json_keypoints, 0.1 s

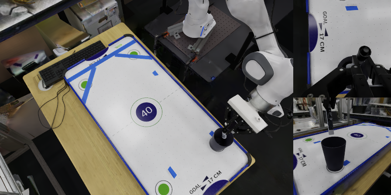R 481 584 322, 49 -7 -87, -15 -99 0, 16. Camera 898 602 1188, -28 -35 -89, -75 66 -2
{"arm": {"points": [422.3, 592.3, 426.3, 483.4, 602.1, 321.8, 478.0, 566.0, 321.7]}}

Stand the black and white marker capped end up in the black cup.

{"arm": {"points": [422.1, 592.2, 422.3, 481.7, 593.6, 317.6, 478.9, 573.8, 317.6]}}
